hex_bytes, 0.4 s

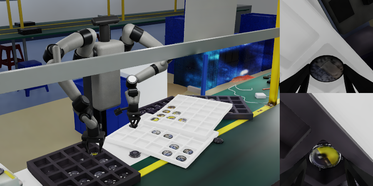R -218 789 1348, 0 100 1, 100 0 -6, 57. L -36 803 1663, 0 100 0, -19 0 98, 49. Base. Camera 833, 0 34 94, 100 0 0

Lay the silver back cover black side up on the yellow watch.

84A8565C17DE8287F65FD8307BB56B7FE83F812856800800800
